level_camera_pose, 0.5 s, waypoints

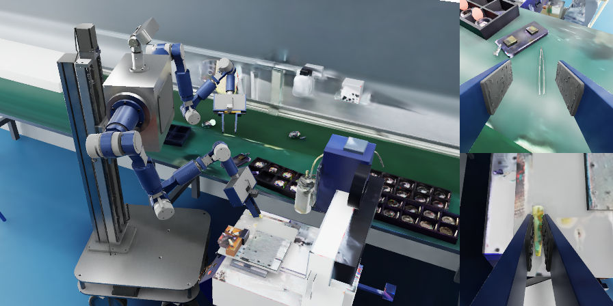R 102 1241 1401, 46 86 -21, -40 -1 -92, 9. L -3 1160 1886, -2 64 -77, -100 0 3, 50. Camera 1296, 0 56 83, 100 0 0
R525810600546586479460499408009 L499790722498564423400500503050

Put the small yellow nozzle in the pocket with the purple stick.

R524803601547586480460500408000 L499790722498564424400500503050
